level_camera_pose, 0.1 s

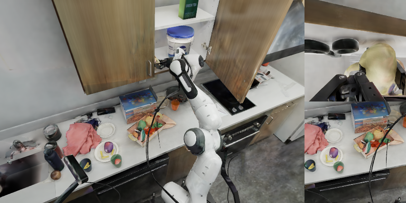R 33 701 1086, -71 42 57, -62 0 -78, 41. Camera 1251, 0 70 71, 100 0 0
R508675522429542557438500422041

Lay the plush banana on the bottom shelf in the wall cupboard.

R508676522429542557437499423003
